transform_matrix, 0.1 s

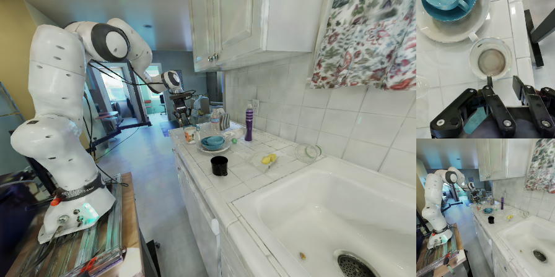R 536 256 346, 2 -35 -94, -97 23 -11, 37. Camera 215 -601 585, 46 80 -38, 85 -52 -7
matrix: -0.254 -0.967 0.024 0.536 -0.907 0.229 -0.353 0.256 0.336 -0.111 -0.935 0.346; gripper: 0.037

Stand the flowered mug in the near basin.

matrix: -0.217 -0.975 -0.050 0.520 -0.904 0.220 -0.366 0.236 0.367 -0.034 -0.929 0.352
